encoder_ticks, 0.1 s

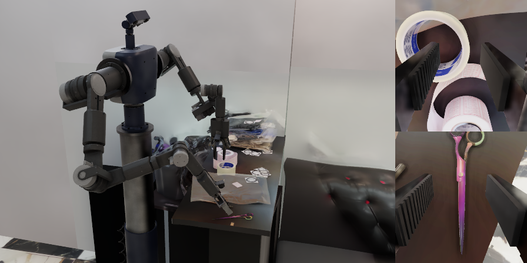R joints -71 55 75 -104 46 76 -8, 573 -307 46, 49 29 -82, 51 -86 0, 48. L joints -127 -101 154 -94 -32 117 13, 422 75 95, 1 0 -100, -100 0 -1, 38. Camera 944 -1676 892, -32 88 -34, 94 34 0
1236,2669,2896,859,2568,2914,1962,48,599,904,3799,978,1681,3376,2199,38

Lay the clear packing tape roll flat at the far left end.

1236,2669,2896,859,2568,2914,1962,51,607,910,3799,973,1684,3372,2204,40
